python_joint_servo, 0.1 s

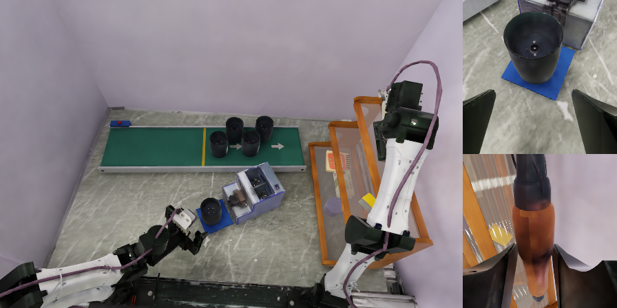R joints -11 110 146 -94 25 -18, 341 -459 348, 38 -51 -77, -11 -85 51, 37. L joints -53 52 7 25 -15 -3, 204 98 85, 75 -58 -32, -61 -79 0, 89. Camera -101 -22 985, 54 2 -84, 6 -100 2
right.servo_j([-0.193, 1.915, 2.543, -1.646, 0.441, -0.318])
right.gripper.move(0.037)
left.servo_j([-0.925, 0.900, 0.131, 0.428, -0.268, -0.060])
left.gripper.move(0.089)

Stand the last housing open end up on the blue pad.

right.servo_j([-0.245, 1.947, 2.525, -1.659, 0.303, -0.357])
right.gripper.move(0.020)
